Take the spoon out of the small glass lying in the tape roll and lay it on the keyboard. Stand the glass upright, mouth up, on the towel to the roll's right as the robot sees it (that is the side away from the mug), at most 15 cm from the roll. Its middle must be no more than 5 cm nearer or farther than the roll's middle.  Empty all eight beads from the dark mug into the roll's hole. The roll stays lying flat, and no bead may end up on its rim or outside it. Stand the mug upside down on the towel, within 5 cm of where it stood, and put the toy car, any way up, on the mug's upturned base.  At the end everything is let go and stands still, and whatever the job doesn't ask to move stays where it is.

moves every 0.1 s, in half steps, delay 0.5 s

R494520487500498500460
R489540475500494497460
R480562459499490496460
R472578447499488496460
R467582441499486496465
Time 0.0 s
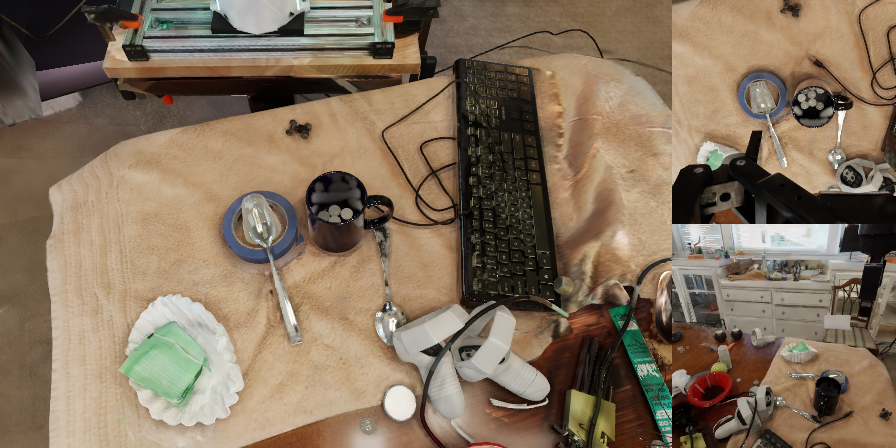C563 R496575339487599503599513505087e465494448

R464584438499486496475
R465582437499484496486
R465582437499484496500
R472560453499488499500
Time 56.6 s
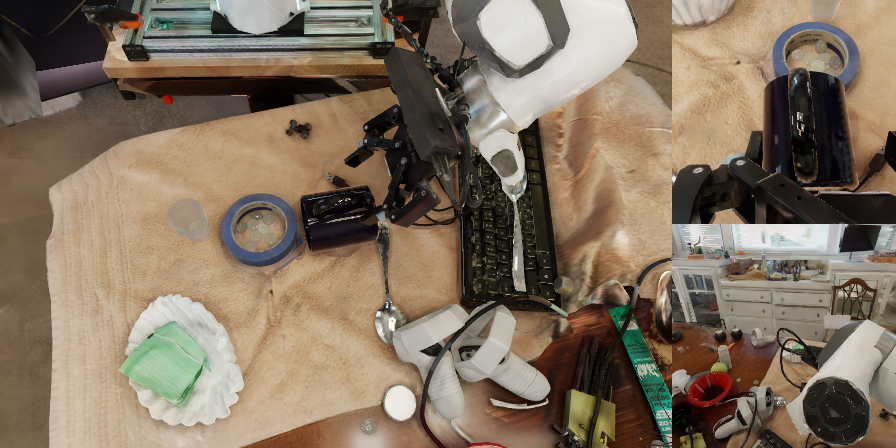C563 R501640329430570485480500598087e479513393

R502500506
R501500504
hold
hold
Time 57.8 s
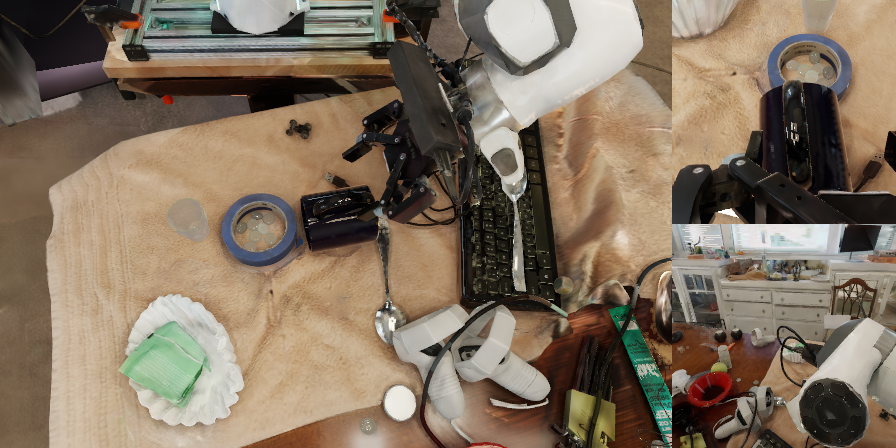C563 R501639329429569487481500598087e479513393

R500500500500498500460
R500500500500498500460
R500500500500498500460
R499500499500498500468
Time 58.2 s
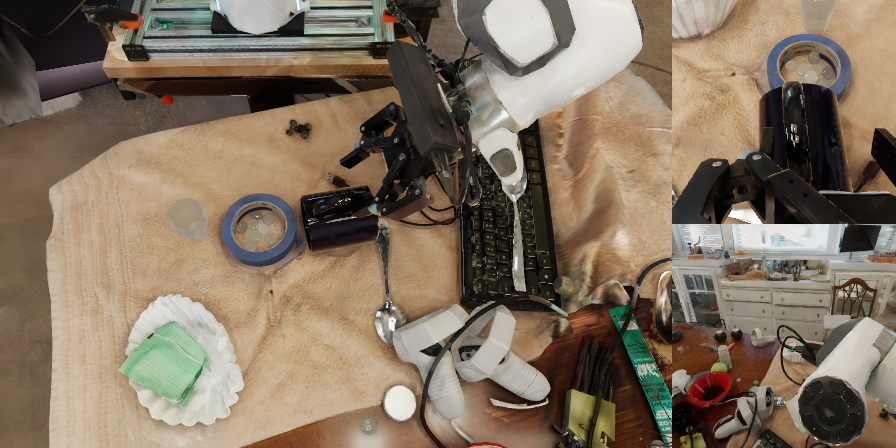C563 R501639329429569487482500598063e479513393

R499498499500498500478
R499498499500498500483
R499498499500498500483
R499498499500500500483
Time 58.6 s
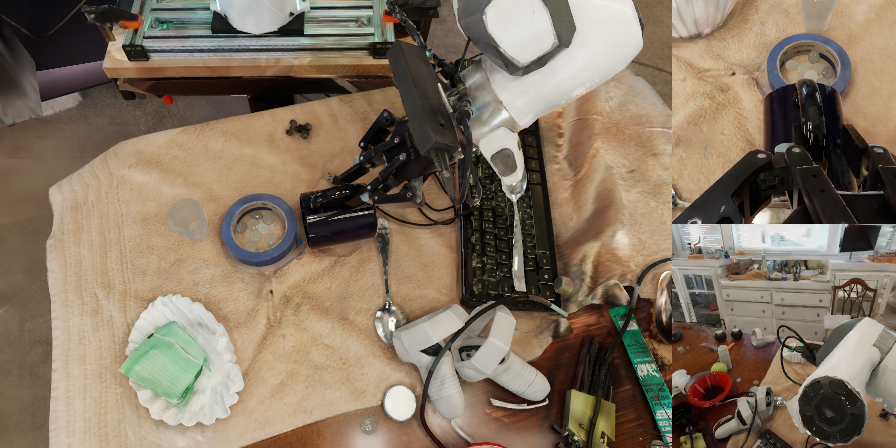C563 R501639329429569487481500598021e479513393

R499484501500496494490
R496470504503492489490
R494460511506482476490
R488450516506476468490
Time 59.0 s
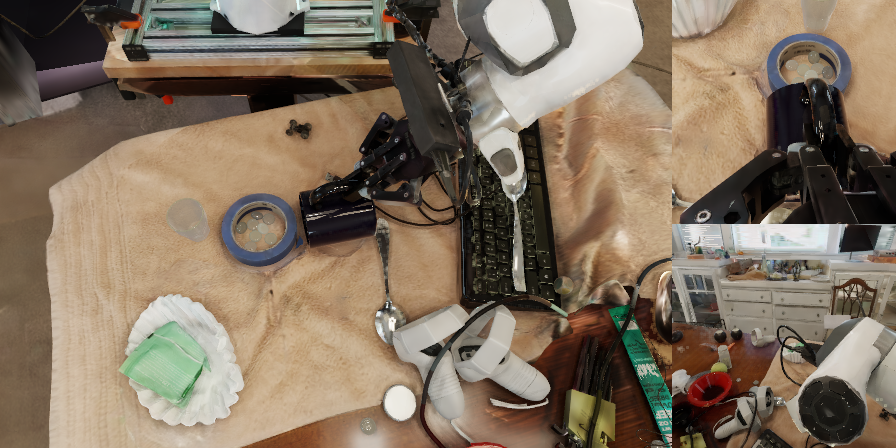C563 R501639329429569487481499598017e478512393

R483446520506470462490
R477446523509468462490
R479452524511464464490
R482460522511464464490
R488468519512462465490
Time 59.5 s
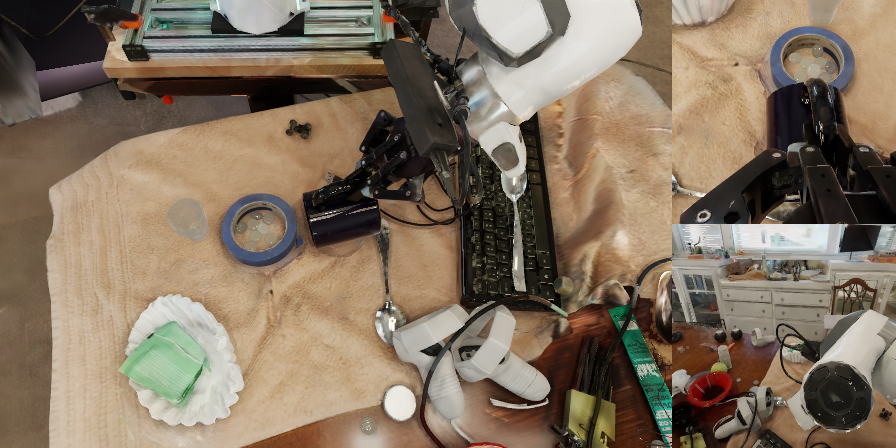C563 R502638329437576486475497597017e475509398

R491474514512462465490
R495478507515462465490
R497482500516464467490
R499488493518464466490
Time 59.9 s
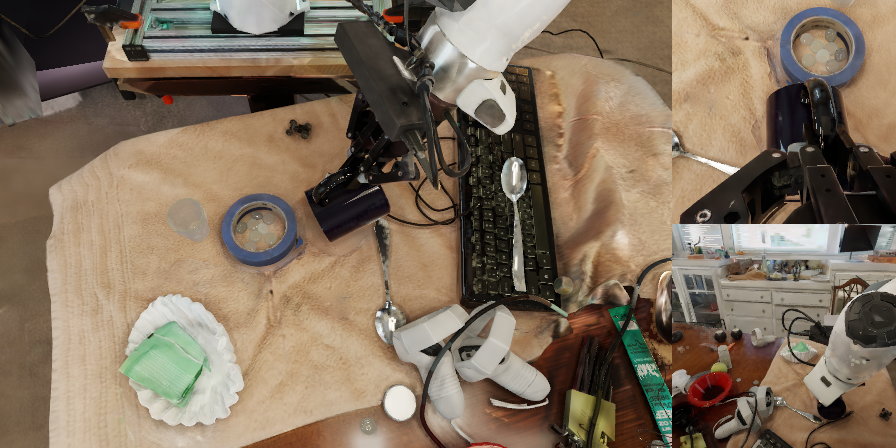C563 R501633331456588483458496591017e470500412

R501492486518466466490
R500502479522472464490
R496510471525478462490
R493520466529486461490
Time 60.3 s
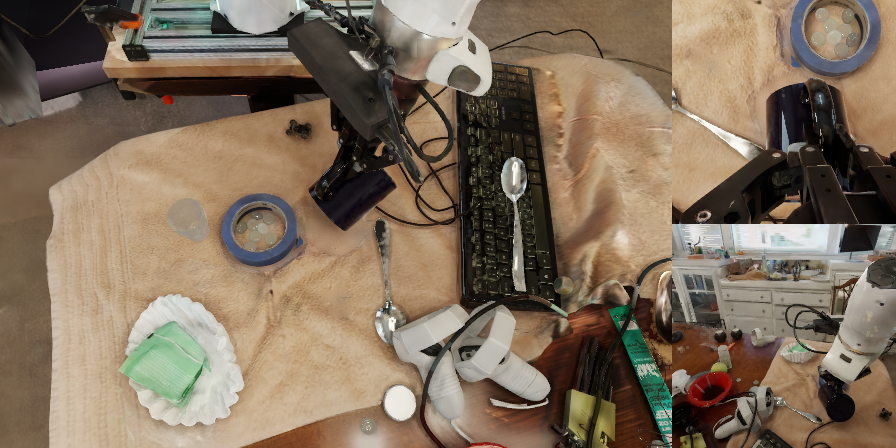C563 R500632334478597488440496580017e468496422

R494528457533490459490
R493532456536496462490
R493532453539498463490
R494532454537500464490
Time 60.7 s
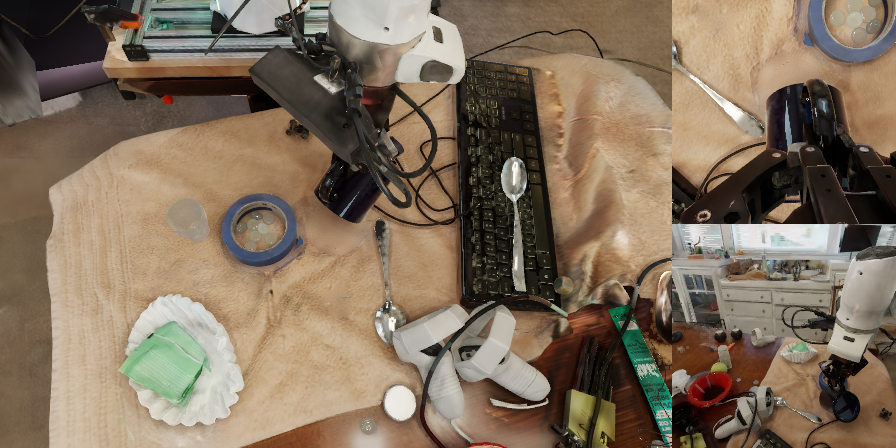C563 R499632334494600497429498571017e467496421

R494530454539500463490
R494530457537500464490
R495532459539500463490e448574391
R495534461537500464490
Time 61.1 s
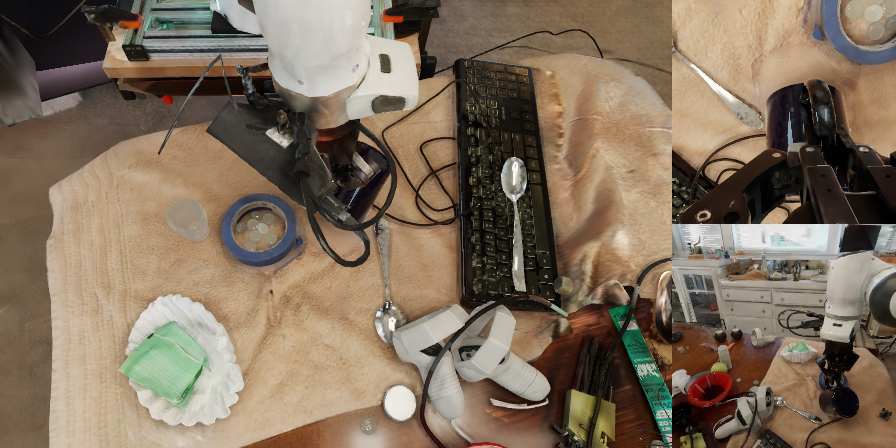C563 R496636330511599512426500568017e462499413

R499534466534502467490
R504528472528502475490
R506526476524500479490
R507524481521500481490
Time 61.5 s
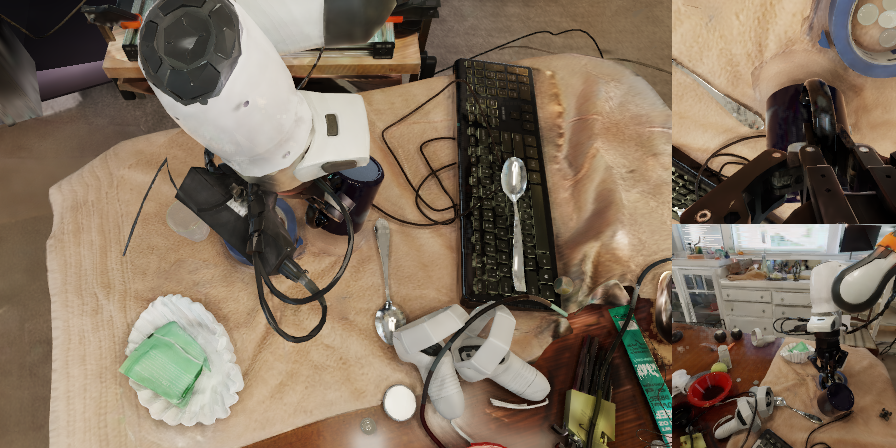C563 R492640325527591530426500567017e454507399

R505524485521500481490
R504524486519500483490
R502524487519500483490
R499524487519502483490
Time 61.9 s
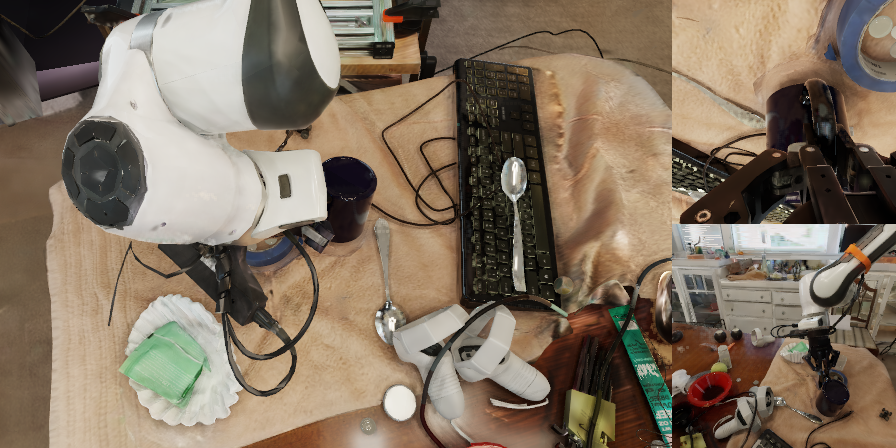C563 R491644322537583541426500567017e448515389

R501524489516502485490
R503520492513502488490
R503516495509500492490
R504514496506500495490
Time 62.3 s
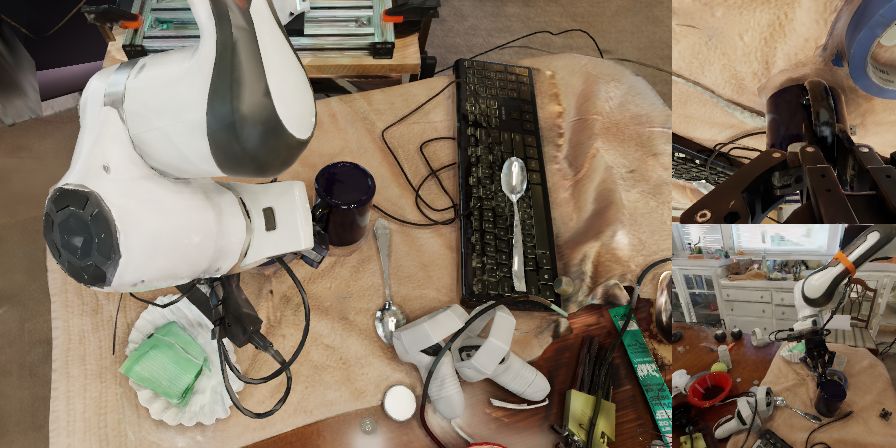C563 R490645321542578547426500567017e445520384

R506512498504500496490
R504512499504500496490
R504510499
R503510500
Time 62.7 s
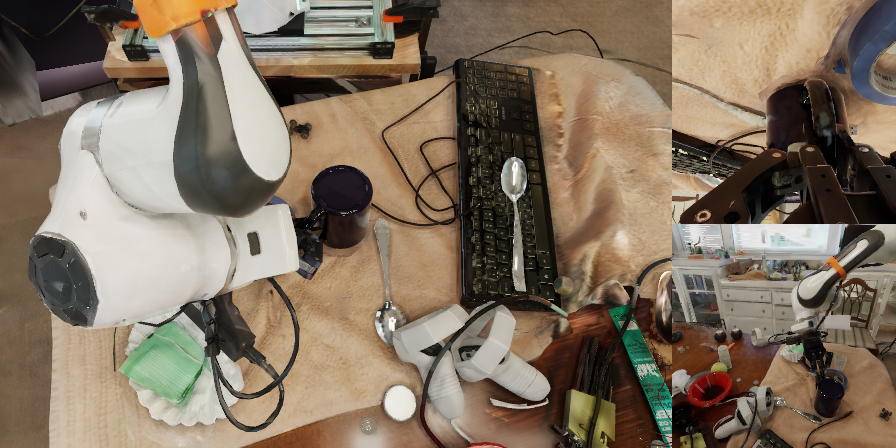C563 R490647320545574550426500568017e444524381

R504508502
R504506502
R504504504
R502502506
